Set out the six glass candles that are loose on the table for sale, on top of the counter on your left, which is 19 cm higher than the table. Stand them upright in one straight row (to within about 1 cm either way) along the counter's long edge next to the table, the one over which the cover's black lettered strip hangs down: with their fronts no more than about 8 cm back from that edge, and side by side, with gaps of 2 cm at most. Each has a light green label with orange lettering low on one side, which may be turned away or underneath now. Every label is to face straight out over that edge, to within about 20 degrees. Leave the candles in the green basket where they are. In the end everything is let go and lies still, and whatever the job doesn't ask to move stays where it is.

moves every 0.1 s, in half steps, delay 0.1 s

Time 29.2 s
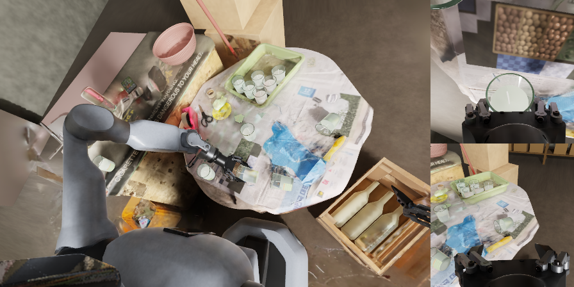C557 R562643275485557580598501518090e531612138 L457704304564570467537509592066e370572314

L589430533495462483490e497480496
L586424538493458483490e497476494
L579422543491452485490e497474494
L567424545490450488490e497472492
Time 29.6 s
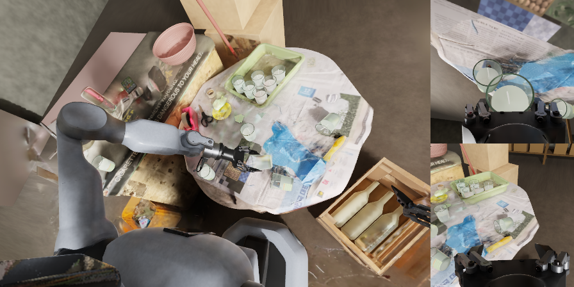C557 R562643275485557580598501518090e531612138 L475691312579560487508511599066e369568313

L554428543486450490490e497472492
L536436540483448493490e496470490
L518448533481448497490e496470490
L502460522480450503490e496470489
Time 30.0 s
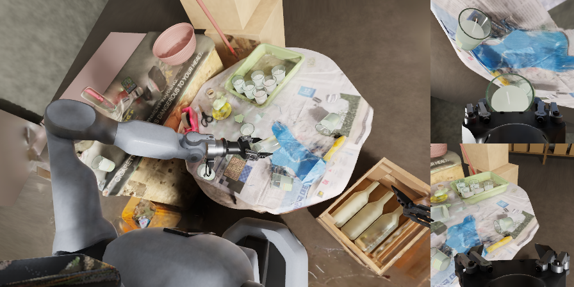C557 R562643275485557580598501518090e531612138 L485677322582556514469522593066e369562312

L488472510479452508490e496470489
L471484497477454510490e496470489
L458496481476456514490e496472489
L448504469477462518490e496472489
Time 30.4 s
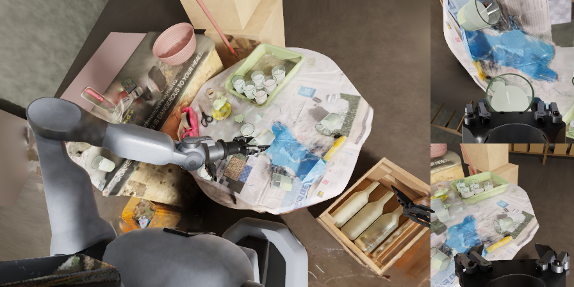C557 R562643275485557580598501518090e531612138 L480674325568565533436532570066e368556309

L441508455477466518490e496474487
L434512447477470520490e496476489
L432512437478474522490e496478489
L434510436479478522490e496480489
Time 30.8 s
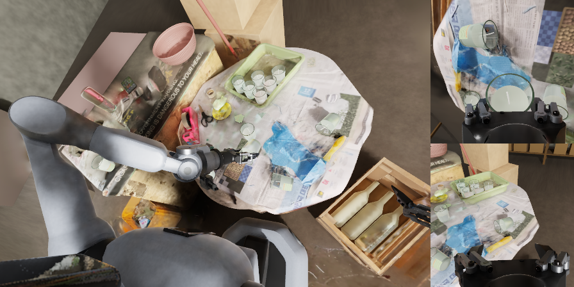C557 R562643275485557580598501518090e531612138 L466677316548580535416531544066e367551307

L440508435481482522490e496482490
L445508443483486519490e499486492
L457504451488492514490e499488492
L466502465492494512490e499492494
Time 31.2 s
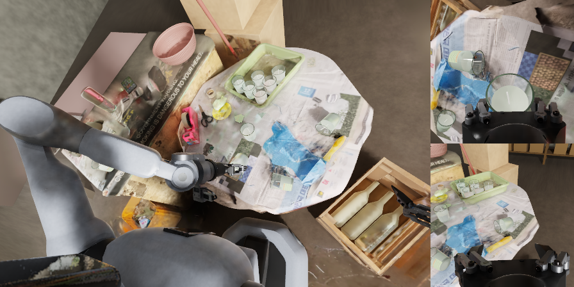C557 R562643275485557580598501518090e531612138 L453679304531591529407522528066e367548305

L480500479495496507490e499496496
L495498493e500498498
hold
hold
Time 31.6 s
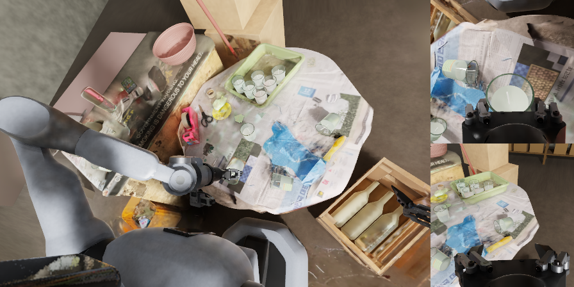C557 R562643275485557580598501518090e531612138 L450679300526593527405519525066e366547305

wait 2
L499506504498498502490e500504502
L492522510489492508490e501516508
L482544513478484514490e503532518
L477560518471478517490e504548524
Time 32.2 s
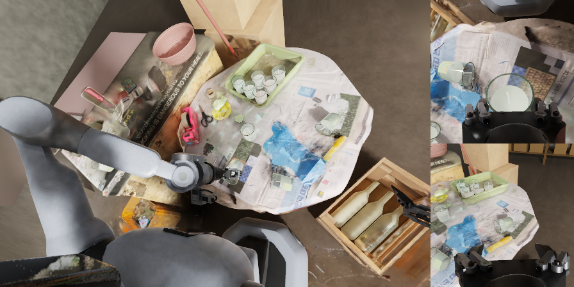C557 R562643275485557580598501518090e531612138 L448682300521595523404516521066e367549306

L476568512461472519490e505562528
L480568503451470519490e505574530
L491562497444468516490e505584530
L503552493443468510490e504590526
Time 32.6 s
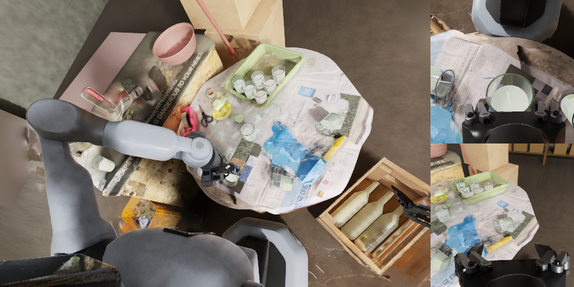C557 R562643275485557580598501518090e531612138 L443694300505600493400505499066e367561311

L515542491442470504490e504592522
L523532494443474498490e503592516
L529522503450476493490e502586512
L530516509457478487490e501576506
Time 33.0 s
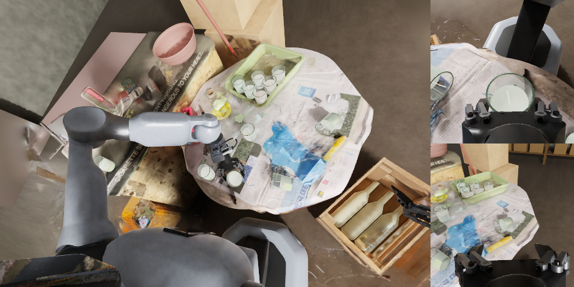C557 R562643275485557580598501518090e531612138 L446699296508588454402498479066e368578315

L524512512465482486490e500562502
L515510516476486490490e500548500
L510508512487492494490e500530500
L505504505495498497490e500514500
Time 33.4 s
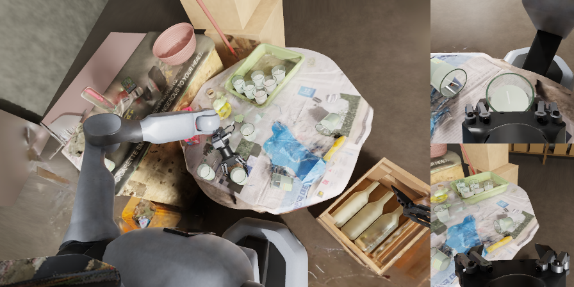C557 R562643275485557580598501518090e531612138 L450700299521575437405500469066e368589315

hold
L501500496
L501500496
L501500496
L501500496
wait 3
L502512498
L501524496498498498490
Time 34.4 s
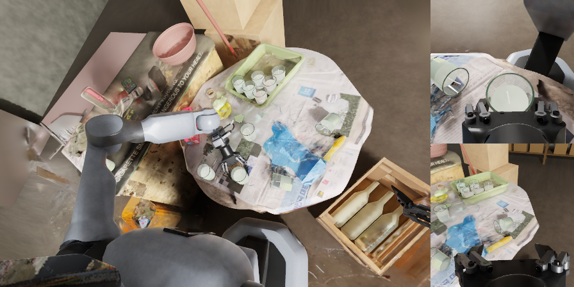C557 R562643275485557580598501518090e531612138 L451701299522574436405500468066e368591315

L502526498
L498522502
L498512502502500502525
L498506500502500502525
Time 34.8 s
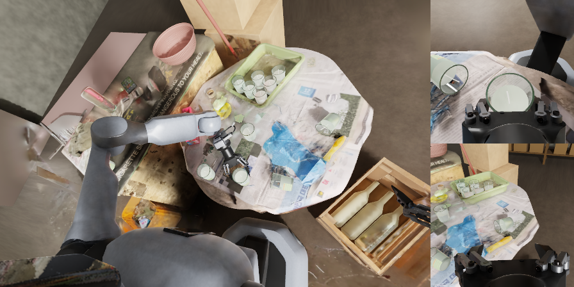C557 R562643275485557580598501518090e531612138 L451705298523573436405501468068e369594315

L498502500500500500520
L496502503500500500506
L496502503
L496504503
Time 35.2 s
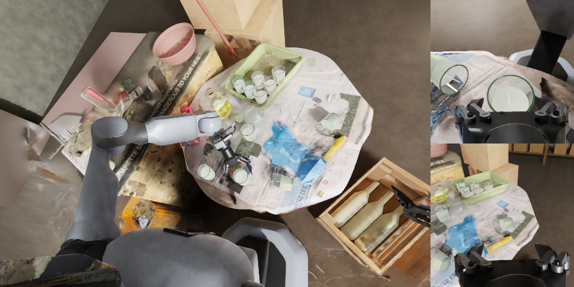C557 R562643275485557580598501518090e531612138 L452705298523573436405501468089e369594315

L496502503
L491482520
L484460537
L485446551
L487444553
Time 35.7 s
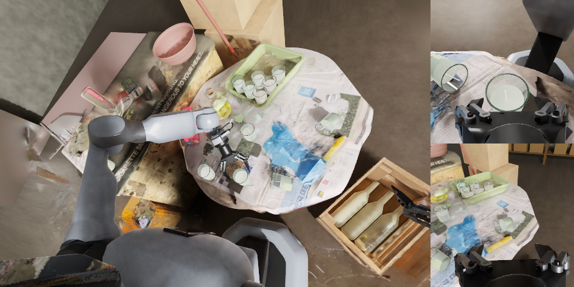C557 R562643275485557580598501518090e531612138 L449700302522573435405500468089e368591315

L491456542
L494468534
L497482517
L499492508
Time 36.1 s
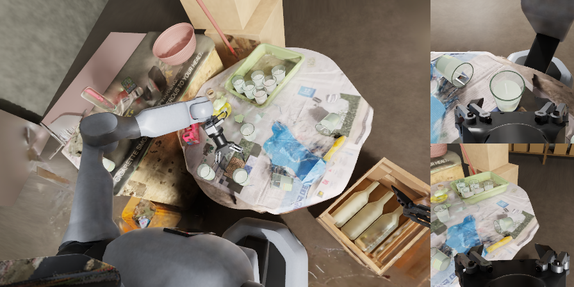C557 R562643275485557580598501518090e531612138 L447693309522573436405500468089e367588315

L503496504
L502498502
L502498502
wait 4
L504500526509504503500e513498504
L519502588527514505500e544498508
L546494660546522508500e584498514
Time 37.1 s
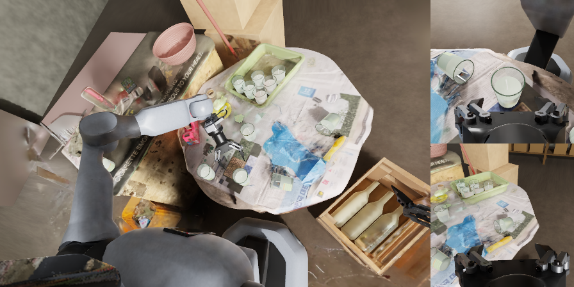C557 R562643275485557580598501518090e531612138 L447693314519577439404501471089e369587315

L568472703556522508500e610498511
L570454705557518510500e611498505
L560446670548512510500e597498499
L541458605530506507500e564498497
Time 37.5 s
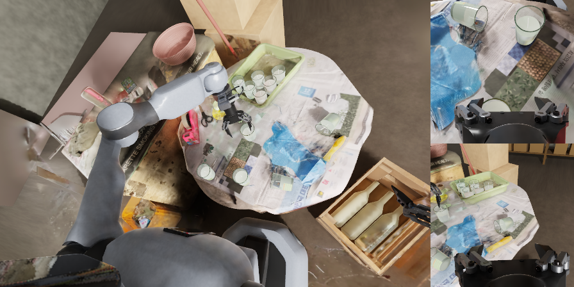C557 R562643275485557580598501518090e531612138 L458688350505595470401501487089e388587317

L515482542511500502500e528500497
L502496510
hold
hold
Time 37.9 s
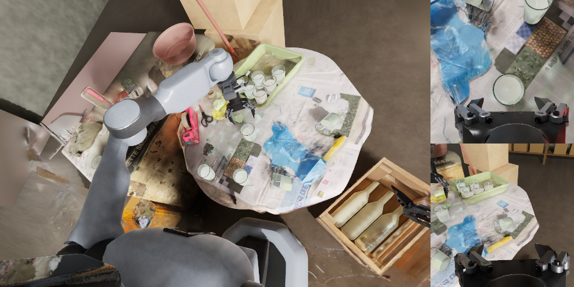C557 R562643275485557580598501518090e531612138 L462685360503598479401500488089e395587317

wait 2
L499532494
L500560488
L498570478
L500566478
L503558481500502502500
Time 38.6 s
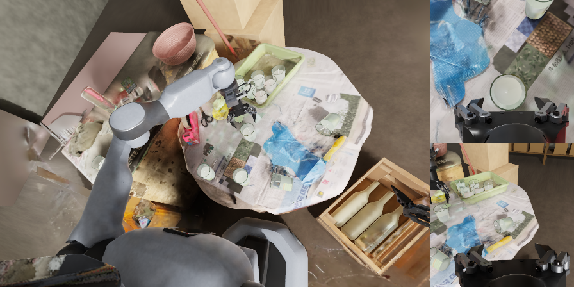C557 R562643275485557580598501518090e531612138 L461694358503598479401501488089e395591317

L501554482
L502544486
L500528490
L501524492
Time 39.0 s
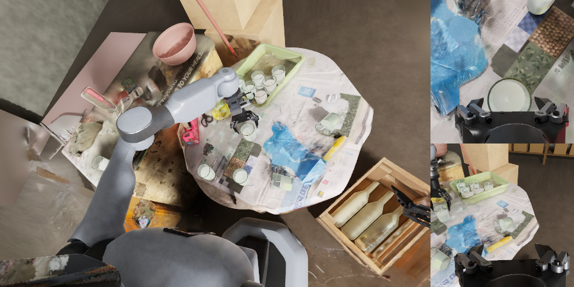C557 R562643275485557580598501518090e531612138 L462703356502598479401500489089e396595316

L499522496
L499520494
L499512496498500502460
L502506498498500500460
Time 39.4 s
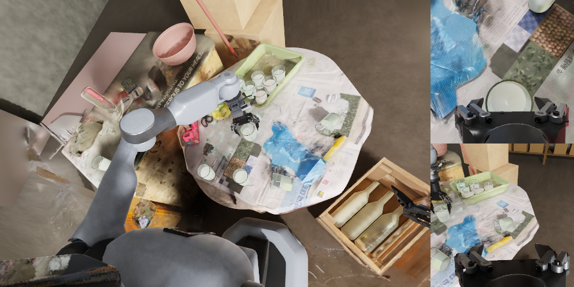C557 R562643275485557580598501518090e531612138 L462706355502598479401500489085e396597316

L501504496500500500468
L499504496500500500480
L499504496500500500480
L499504496498500500480
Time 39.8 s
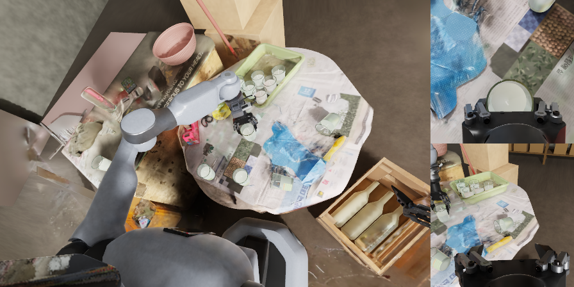C557 R562643275485557580598501518090e531612138 L462706355502598479401499488069e397597316

L499488496
L500474498
L502476502
L505482507
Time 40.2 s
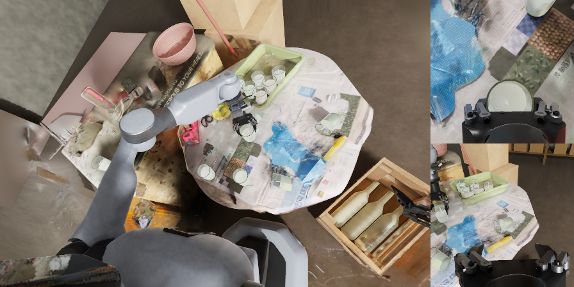C557 R562643275485557580598501518090e531612138 L461705354501597478401499489069e396596316

L503492504
L503492504
L503492506
L503492506
L503494504
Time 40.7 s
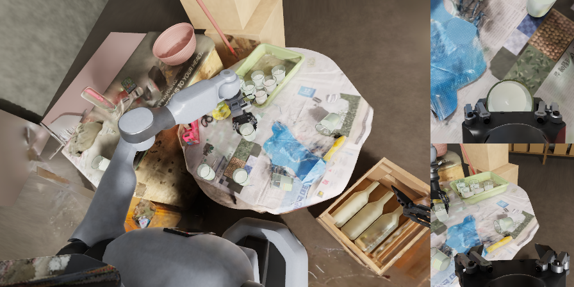C557 R562643275485557580598501518090e531612138 L462704354501598478401499489069e396596316

L500496502
hold
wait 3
L497498505e498496500
L484490515502494502490e492484501
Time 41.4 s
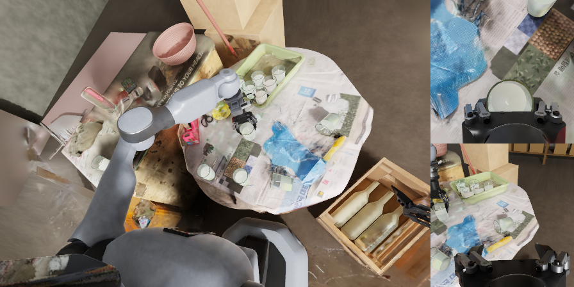C557 R562643275485557580598501518090e531612138 L462703355502598478401499488069e395595316

L465480531507486505490e482468503
L443468547509480506490e472454505
L426458556509474506490e468440504
L406448565510468508490e462428501
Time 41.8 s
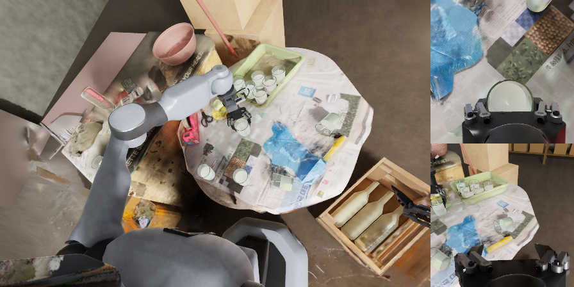C557 R562643275485557580598501518090e531612138 L455698361502598482403498477069e392588317

L381438574512462510490e455418496
L364430579516452509490e445410489
L343420578516446509490e440402480
L324412574516440507490e436400473
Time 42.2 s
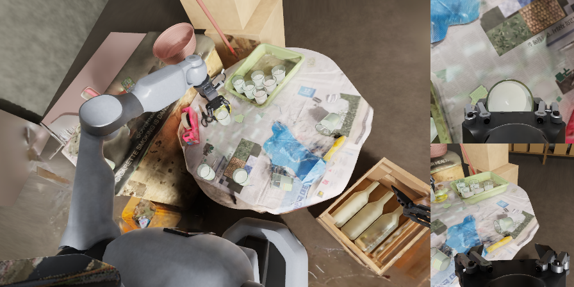C557 R562643275485557580598501518090e531612138 L433685376502600491415497448069e382571315

L305406567517432507490e430400461
L288402553517428505490e427402452
L281402534519424503490e425406442
L271404516518418501490e423412434
